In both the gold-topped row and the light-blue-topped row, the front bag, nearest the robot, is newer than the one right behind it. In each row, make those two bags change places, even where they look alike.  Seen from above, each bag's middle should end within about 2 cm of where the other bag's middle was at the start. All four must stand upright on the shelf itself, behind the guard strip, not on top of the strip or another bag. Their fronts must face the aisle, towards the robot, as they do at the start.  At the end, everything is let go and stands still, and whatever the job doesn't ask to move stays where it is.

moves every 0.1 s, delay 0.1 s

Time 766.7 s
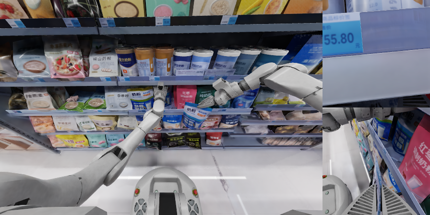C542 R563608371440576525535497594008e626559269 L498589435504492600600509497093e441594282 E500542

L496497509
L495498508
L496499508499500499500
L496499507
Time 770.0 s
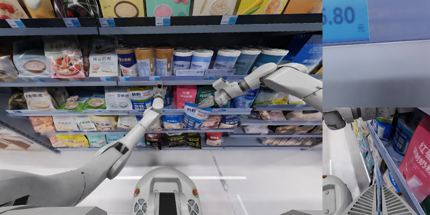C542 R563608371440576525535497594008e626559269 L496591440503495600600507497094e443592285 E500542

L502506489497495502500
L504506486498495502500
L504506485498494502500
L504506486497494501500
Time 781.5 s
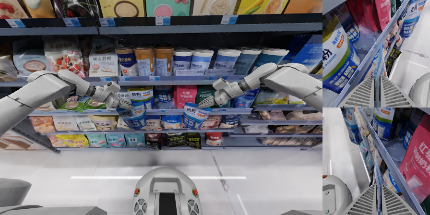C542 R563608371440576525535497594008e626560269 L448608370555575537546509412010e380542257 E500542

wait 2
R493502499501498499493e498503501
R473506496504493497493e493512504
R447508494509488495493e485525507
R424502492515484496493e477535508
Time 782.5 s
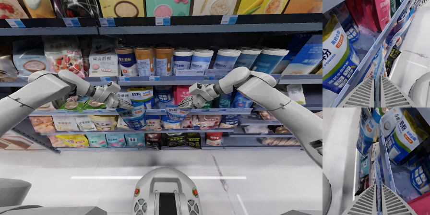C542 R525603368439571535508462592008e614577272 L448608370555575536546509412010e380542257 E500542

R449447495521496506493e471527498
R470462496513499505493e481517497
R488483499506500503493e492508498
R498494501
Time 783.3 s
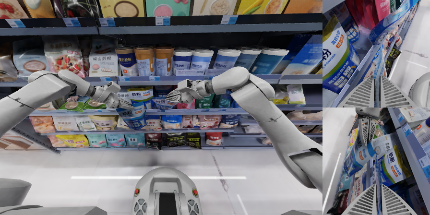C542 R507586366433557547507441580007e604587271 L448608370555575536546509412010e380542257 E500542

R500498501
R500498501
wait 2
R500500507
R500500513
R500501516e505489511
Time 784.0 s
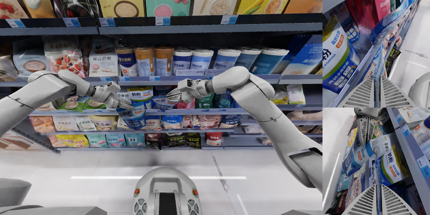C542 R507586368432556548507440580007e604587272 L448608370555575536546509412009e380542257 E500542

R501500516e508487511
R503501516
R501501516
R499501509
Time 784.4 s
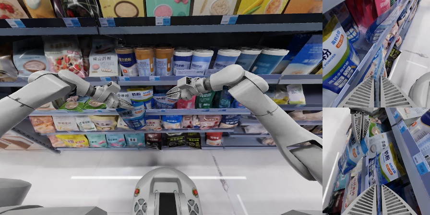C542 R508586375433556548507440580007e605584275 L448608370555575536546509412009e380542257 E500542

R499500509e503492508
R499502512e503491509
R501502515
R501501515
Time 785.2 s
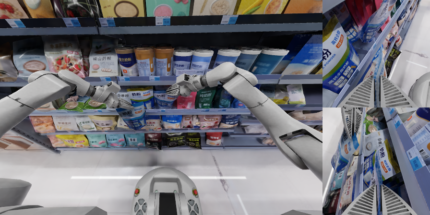C542 R508587385433556548507440580007e604581281 L448608370555575536546509412009e380542257 E500542

R500508513e500494507
R501506513
R501506512
R499508510
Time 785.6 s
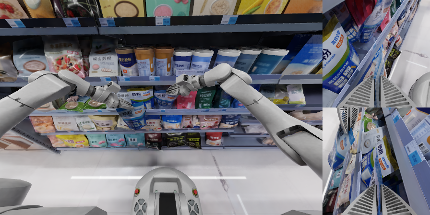C542 R508590390433556548507440580007e603580283 L448608370555575536546509412009e380542257 E500542

R500509511
R500509510
R500508508
R499508507
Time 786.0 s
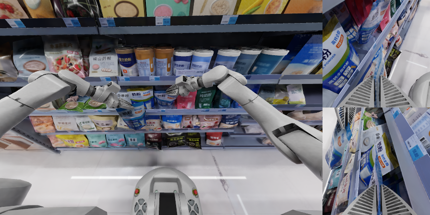C542 R508593394433556548507440580007e602580284 L448608370555575536546509412009e380542257 E500542

R499507507
R499505505
R500504504
R500506504
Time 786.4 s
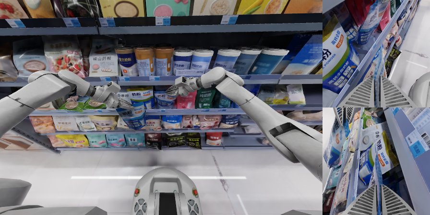C542 R508595396432556548507440580007e601580285 L448608370555575536546509412009e380542257 E500542

R500507504
R499506504
R499505503
R500504503
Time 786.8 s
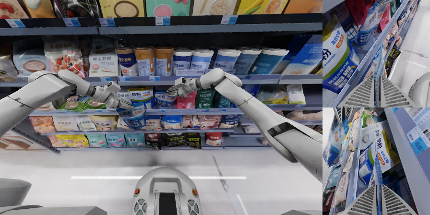C542 R508597397432556548507440580007e600581285 L448608370555575536546509412009e380542257 E500542

R500504503
R500504503
R499504502
R499504502
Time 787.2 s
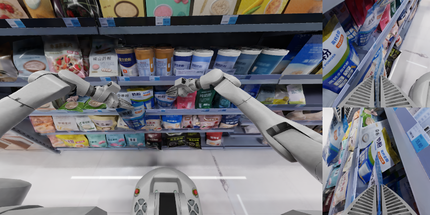C542 R508598399432556548507440580007e600581285 L448608370555575536546509412009e380542257 E500542

R499503501
R500503501
R500504501
R500505500
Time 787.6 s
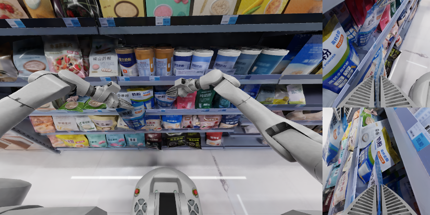C542 R508599399432556548507440580007e599581285 L448608370555575536546509412009e380542257 E500542

R499505500
R499506500
R500506499
R500506499
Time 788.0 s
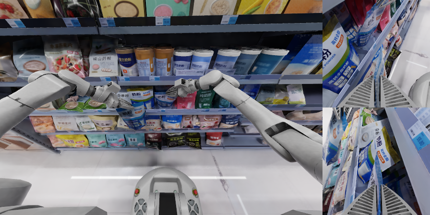C542 R508599400432556548507440579007e599581285 L448608370555575536546509412009e380542257 E500542

R500506499
R500506500
R500506499
R500505499
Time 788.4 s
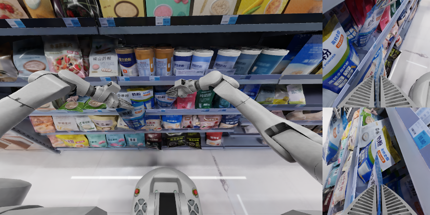C542 R508600400432556548507440579007e599581285 L448608370555575536546509412009e380542257 E500542

R500504499
R500504499
R500504499
R500504499
R500504499
R500504499
R500500500
R500496500
R499497500501500500494
R498498501502500501494
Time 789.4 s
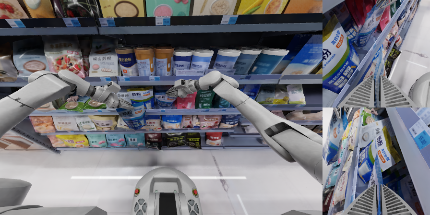C542 R508600400432556548507440579007e599581285 L448608370555575536546509412009e380542257 E500542

R498501501
R499503500
R500502501
hold
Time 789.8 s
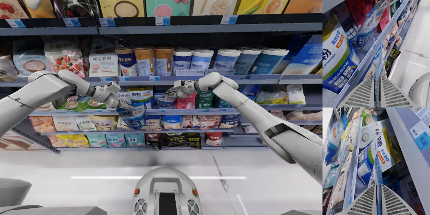C542 R507600400432554549507438578007e599582284 L448608370555575536546509412009e380542257 E500542

R501497504501503503515
R502493507503505504515
R503492507504508507522
R503495506505511510512
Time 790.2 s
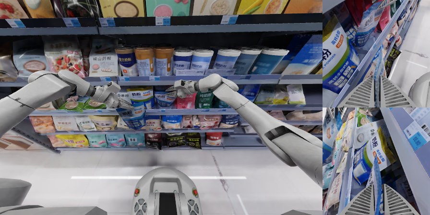C542 R507598402432549554514436576022e599584281 L448608370555575536546509412009e380542257 E500542

R503500504506513512512
R502503502506513512507
R502504501505513511508
R502503502505513511505
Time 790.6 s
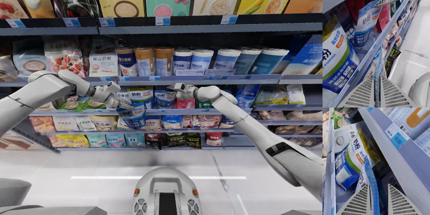C542 R509595405436532570537433564036e596592270 L448608370555575536546509412009e380542257 E500542

R503502503505514511507
R503501504506514511505
R502501505506514511507
R499502504506513511505
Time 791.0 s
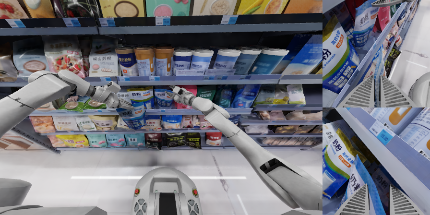C542 R511594408448515584558434548043e588600260 L448608370555575536546509412009e380542257 E500541

R499501505506514511507
R500501506506514511505
R499501506506514510507
R499501507506514510506
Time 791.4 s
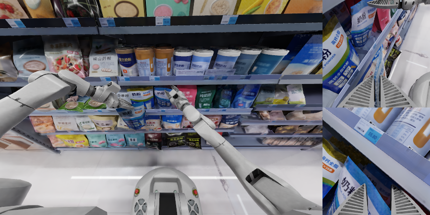C542 R511593411465500594575440527050e576605253 L448608370555575536546509412009e380542257 E500541

R498500508506515510508
R499500509507515509506
R497499511507515509508
R497497513506515509506
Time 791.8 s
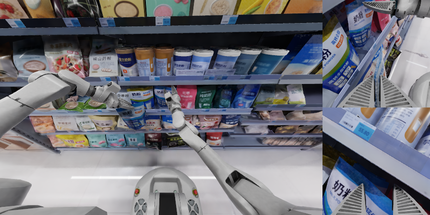C542 R512593414488487598586448504059e560606252 L448608370555575536546509412009e380542257 E500541

R495496514505511507506
R494496515504507504500
R496497515503506503500
R495497515502503502500
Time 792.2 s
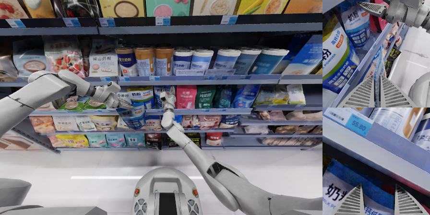C542 R512593420504480598589456487065e547603259 L448608370555575536546509412009e380542257 E500541

R494497515
R496497516
R498498515
R499499515
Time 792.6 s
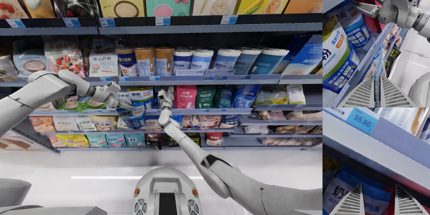C542 R510592425505479598589456486065e543600265 L448608370555575536546509412009e380542257 E500541

R500500516
R500500517
R500500516
R501500504
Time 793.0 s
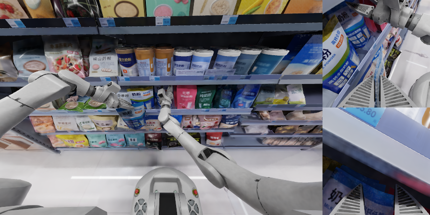C542 R509593431505479598589456486065e541597270 L448608370555575536546509412009e380542257 E500541

R501500493
R502502487
R502506485
R500506484
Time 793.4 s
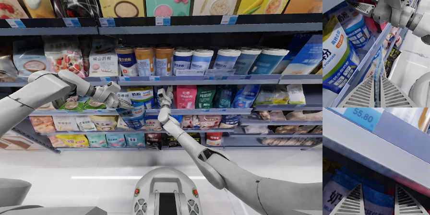C542 R509592428506478597589458485065e541598268 L448608370555575536546509412009e380542257 E500541

R500506484
R500505488
R501505489
R500504487
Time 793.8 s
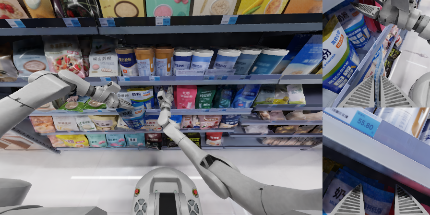C542 R509593423506478597589458485065e543600263 L448608370555575536546509412009e380542257 E500541

R500505485
R500505484
R501505485
R500505487
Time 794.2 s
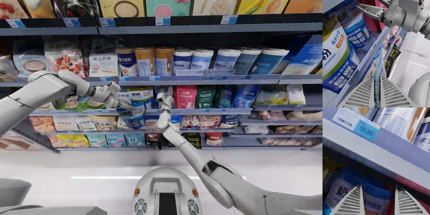C542 R509593417506478597589458485065e544602258 L448608370555575536546509412009e380542257 E500541

R500505488
R500504493
R501504493
R501503492
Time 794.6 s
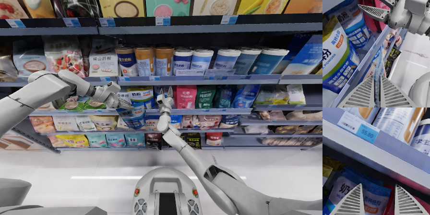C542 R508594414506478597589458485065e545603255 L448608370555575536546509412009e380542257 E500541

R500504491
R500504492
R500503493
R500503493
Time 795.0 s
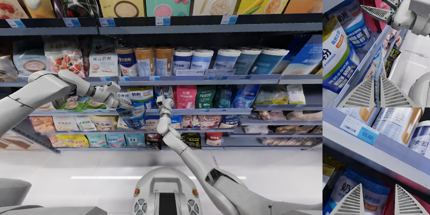C542 R508594411506478597589458485065e545604252 L448608370555575536546509412009e380542257 E500541

R500503494
R501503495
R501503495
R500503495
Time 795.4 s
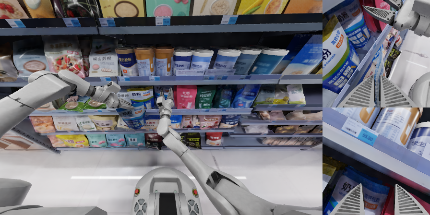C542 R508594408506478597589458485065e546604250 L448608370555575536546509412009e380542257 E500541

R500503496e496500494
R500503496e496500495
R500503497
R500501497
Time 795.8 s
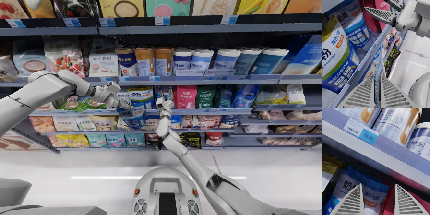C542 R508595407506479598589457485065e545605248 L448608370555575536546509412009e380542257 E500541

R500500497
R500500497
R500501497
R500502497
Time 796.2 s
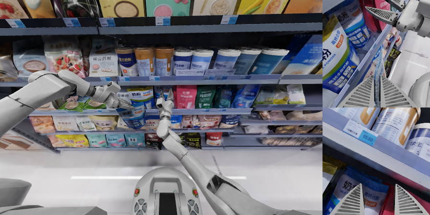C542 R508595406506479597589457485065e545605248 L448608370555575536546509412009e380542257 E500541

R499502497
R499502497
R499502497
R500502497
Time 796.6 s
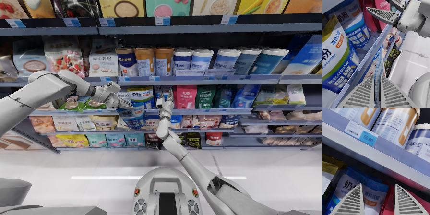C542 R508595405506479598589457485065e545605247 L448608370555575536546509412009e380542257 E500541

R500501498
R500501499
hold
R500502499
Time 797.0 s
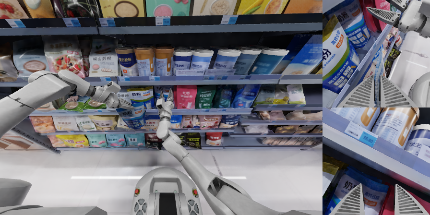C542 R508595404506479598589458485065e545605246 L448608370555575536546509412009e380542257 E500541

R500502499
hold
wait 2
R507508500498500500500e502501497
R525529500494499501500e514504490
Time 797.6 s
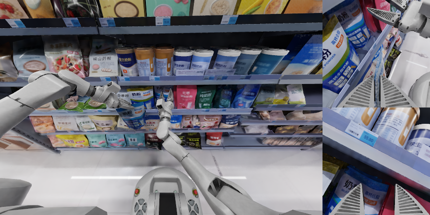C542 R508596404506479598589457486065e547605245 L448608370555575536546509412009e380542257 E500541

R551553497490498502500e530508481
R570566489488495502500e546508470
R579563478488493502500e558505462
R577549468489490501500e566498457
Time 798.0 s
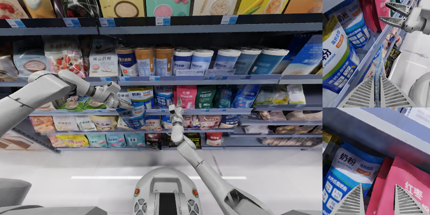C542 R530615402502493600591458496065e559607237 L448608370555575536546509412009e380542257 E500541

R565528461491486500500e570489456
R547506458494483499500e568481459
R525490458496482498500e562475465
R507481461498482498500e553473473
